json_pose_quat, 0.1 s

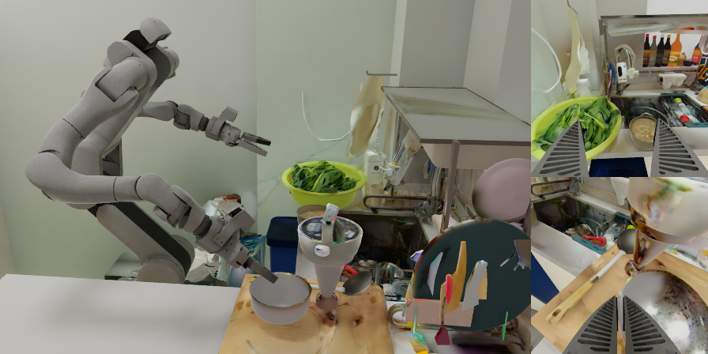R 422 -384 110, 67 25 -70, 47 -87 13, 10. L 345 258 276, 94 -1 -35, -2 -100 -2, 119. Camera 519 -1485 796, -10 93 -34, 99 10 0
{"right": {"position": [0.422, -0.384, 0.110], "rotation": [0.033, -0.889, -0.248, -0.384], "gripper": 0.010}, "left": {"position": [0.345, 0.258, 0.276], "rotation": [0.002, -0.820, 0.011, -0.572], "gripper": 0.119}}

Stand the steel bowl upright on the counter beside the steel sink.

{"right": {"position": [0.402, -0.356, 0.125], "rotation": [0.041, -0.887, -0.254, -0.384], "gripper": 0.000}}
